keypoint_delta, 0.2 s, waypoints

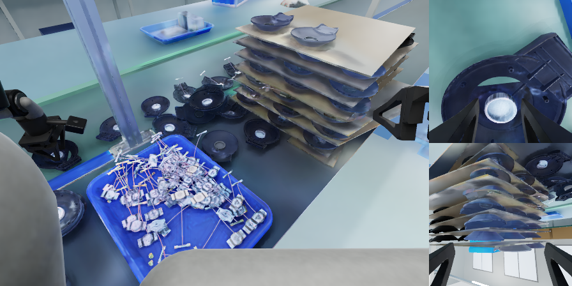R 302 204 261, -5 63 77, -100 -4 -3, 89. L -449 457 408, -1 100 0, 19 0 -98, 42. Base. Camera 466, 0 72 70, 100 0 0

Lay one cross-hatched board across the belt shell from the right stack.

L507482503501501497503500506 B500500500
